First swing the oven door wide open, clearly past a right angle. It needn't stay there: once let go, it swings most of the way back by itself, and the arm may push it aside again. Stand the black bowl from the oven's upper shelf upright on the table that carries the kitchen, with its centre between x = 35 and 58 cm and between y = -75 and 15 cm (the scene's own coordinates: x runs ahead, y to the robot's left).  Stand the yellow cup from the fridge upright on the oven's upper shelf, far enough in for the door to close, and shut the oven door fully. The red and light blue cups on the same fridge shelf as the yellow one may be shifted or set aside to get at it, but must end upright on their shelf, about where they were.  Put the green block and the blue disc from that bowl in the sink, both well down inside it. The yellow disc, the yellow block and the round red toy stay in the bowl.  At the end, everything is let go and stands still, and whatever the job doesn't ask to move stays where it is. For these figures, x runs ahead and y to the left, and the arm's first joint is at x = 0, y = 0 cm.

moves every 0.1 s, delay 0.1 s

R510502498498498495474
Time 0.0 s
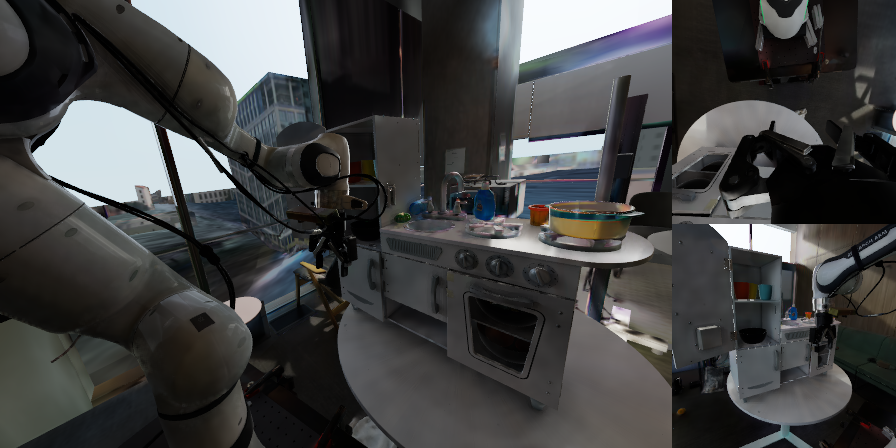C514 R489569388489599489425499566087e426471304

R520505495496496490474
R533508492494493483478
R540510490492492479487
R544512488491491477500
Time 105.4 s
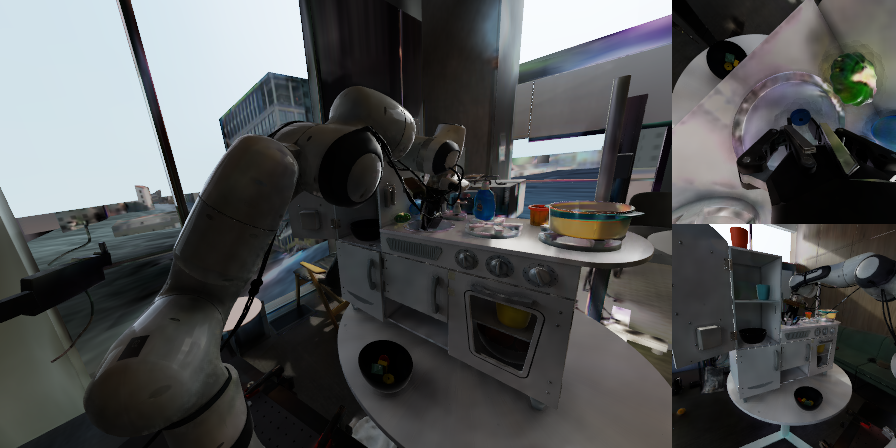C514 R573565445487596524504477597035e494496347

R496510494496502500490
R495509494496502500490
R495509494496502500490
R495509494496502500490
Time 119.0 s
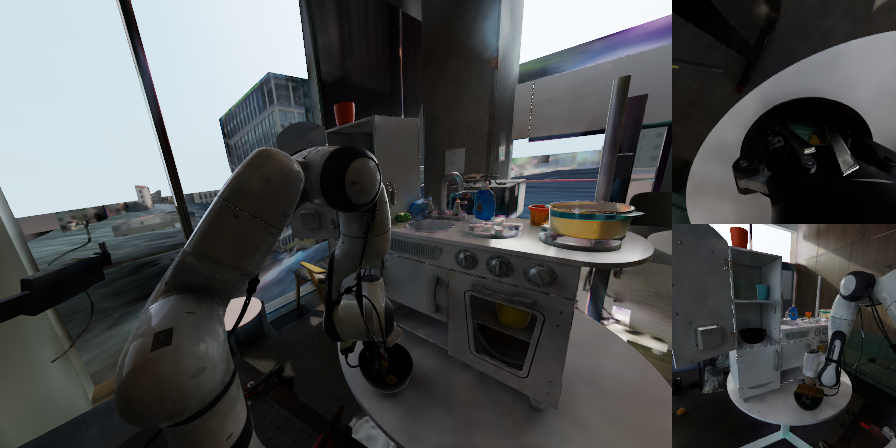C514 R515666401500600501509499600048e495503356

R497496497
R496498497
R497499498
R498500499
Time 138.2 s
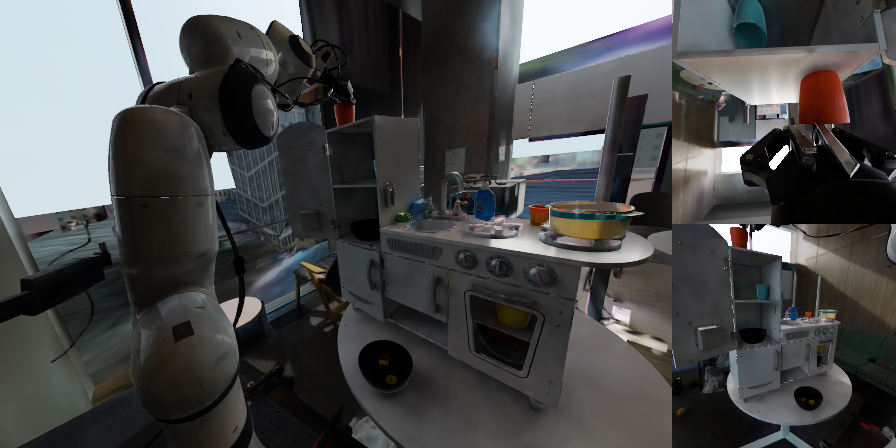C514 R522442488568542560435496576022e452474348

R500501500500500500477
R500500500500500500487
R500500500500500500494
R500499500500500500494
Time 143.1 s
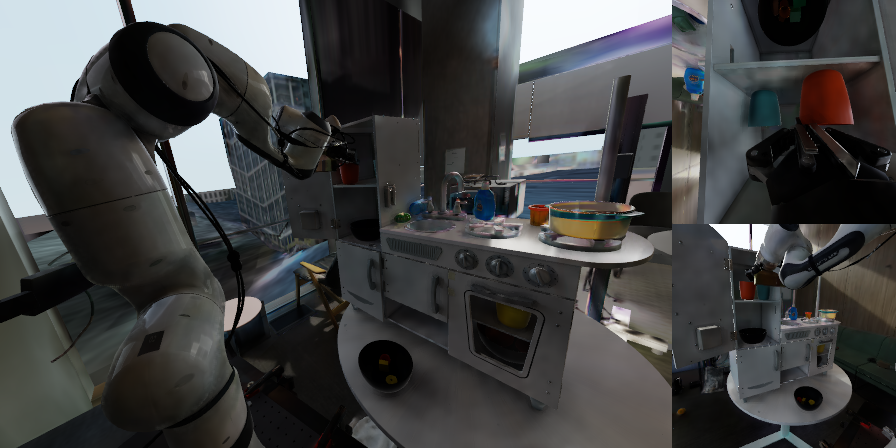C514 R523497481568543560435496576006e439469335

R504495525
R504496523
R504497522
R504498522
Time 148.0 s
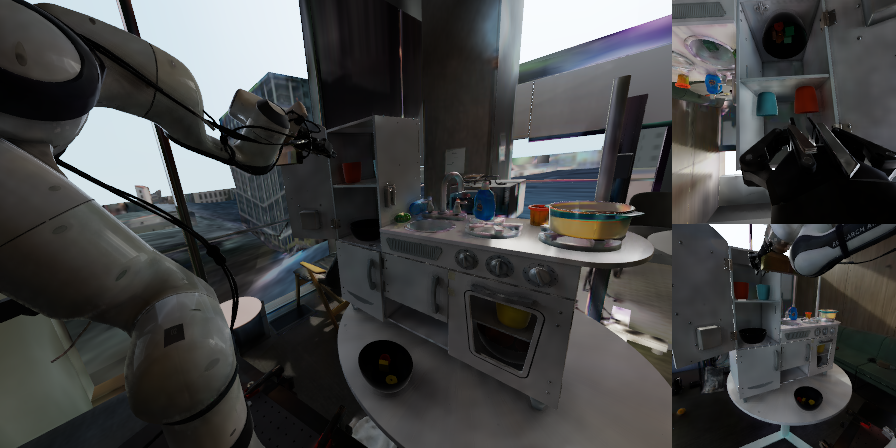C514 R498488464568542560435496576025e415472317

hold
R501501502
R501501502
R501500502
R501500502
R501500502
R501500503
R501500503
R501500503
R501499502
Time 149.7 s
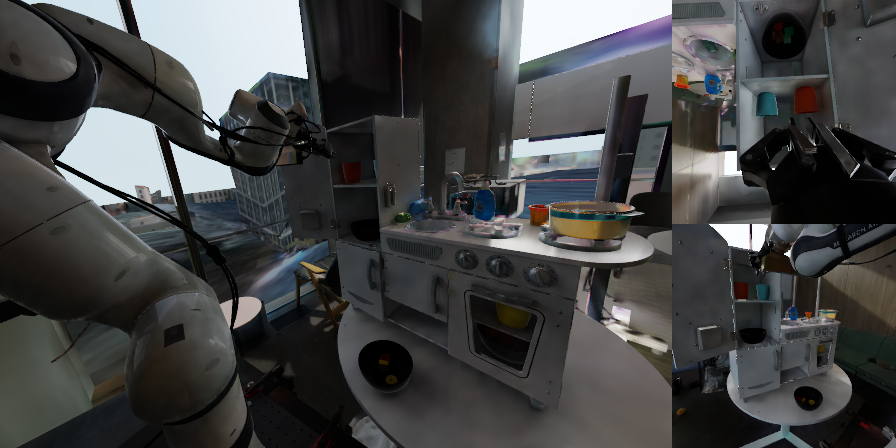C514 R498489464568542560435496576025e415472317

hold
hold
hold
hold
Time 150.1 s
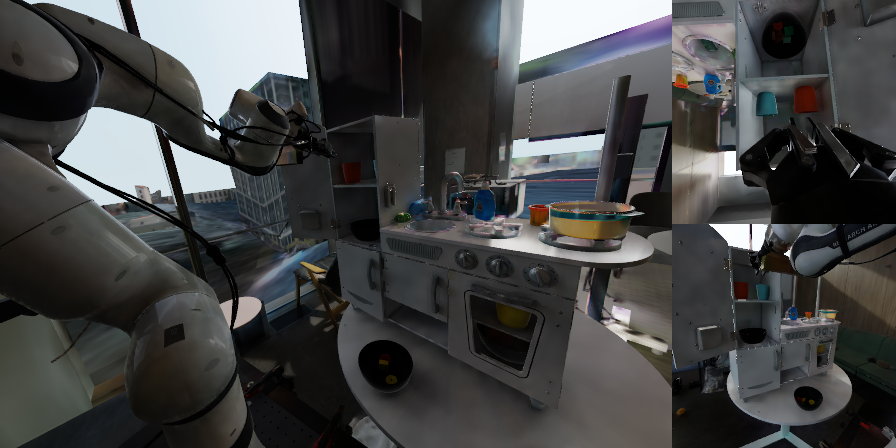C514 R498489464568542561435496576025e415472317

hold
hold
hold
hold
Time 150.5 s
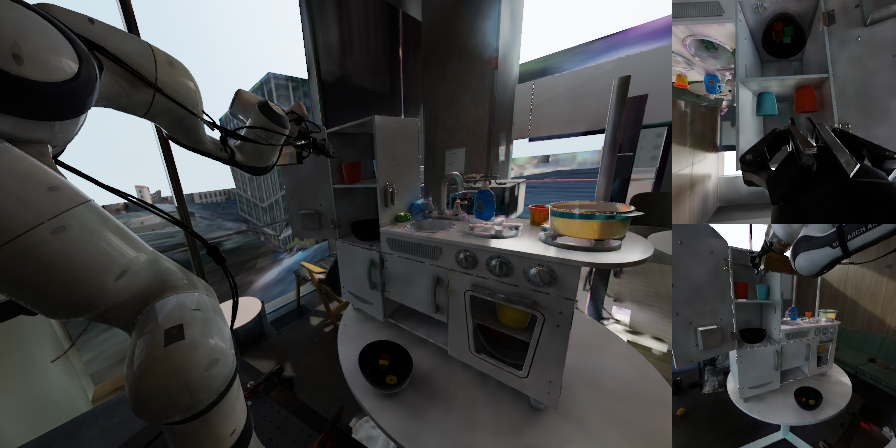C514 R498489464568542561435496576025e415472317

hold
hold
hold
hold
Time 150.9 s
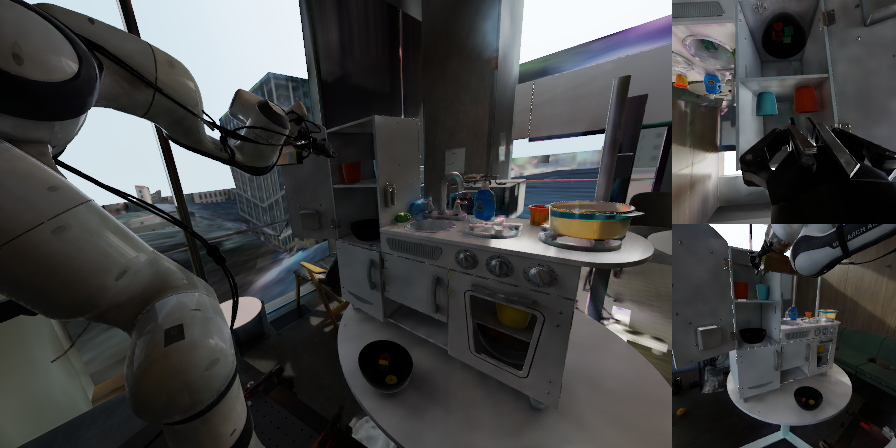C514 R498489464568542561435496576025e415472317

done
